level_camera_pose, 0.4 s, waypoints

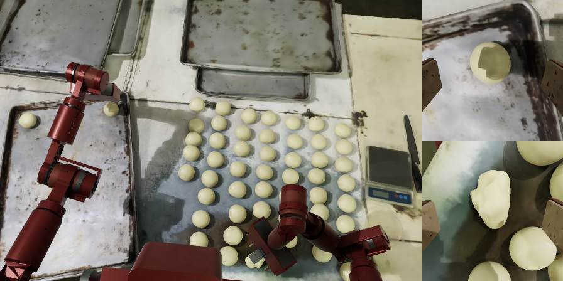R 163 1039 160, -12 99 -7, -55 0 83, 73. L -364 1022 697, 2 94 33, 100 0 -8, 74. Camera 1114, 2 89 46, 100 -2 0
R541760290488599493445500583073 L409755424502594533600500492074

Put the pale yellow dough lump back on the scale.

R541767289489599492445500583073 L409756424502594533600500492074
